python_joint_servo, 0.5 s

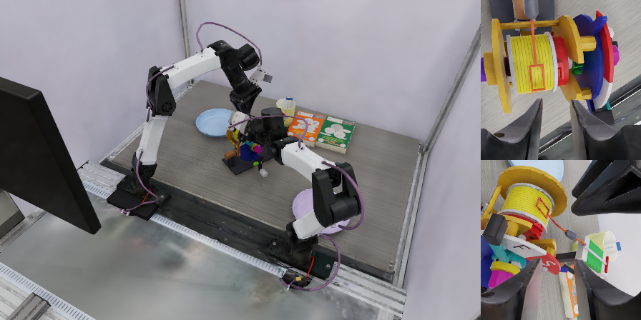R joints 49 64 45 1 -8 -54, 253 -15 245, 51 80 -31, 65 -12 75, 26. L joints -32 114 124 -78 13 -7, 327 49 236, 19 -39 -90, -50 -83 25, 19. Camera -623 -412 1006, 65 33 -69, 45 -89 0
right.servo_j([0.853, 1.124, 0.785, 0.020, -0.139, -0.951])
right.gripper.move(0.026)
left.servo_j([-0.566, 1.989, 2.161, -1.361, 0.222, -0.117])
left.gripper.move(0.019)

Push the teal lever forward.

right.servo_j([1.095, 1.012, 0.469, 0.369, 0.198, -0.775])
left.servo_j([-0.630, 2.139, 2.372, -1.423, 0.185, -0.185])
left.gripper.move(0.018)
